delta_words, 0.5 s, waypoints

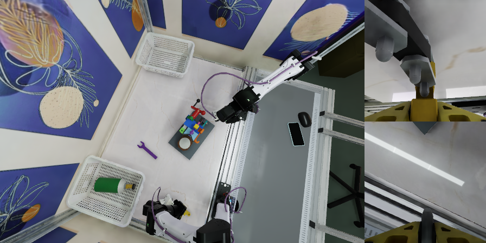R 258 746 189, 4 99 -12, -12 12 99, 7. L -3 797 -307, 44 84 -31, 56 1 83, 16. Camera 847, -1 97 23, 100 1 0

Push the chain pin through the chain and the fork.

R left 14 up 41 away 30 tipnear 8 cw 25 tipright 2 close 7 L right 0 close 16
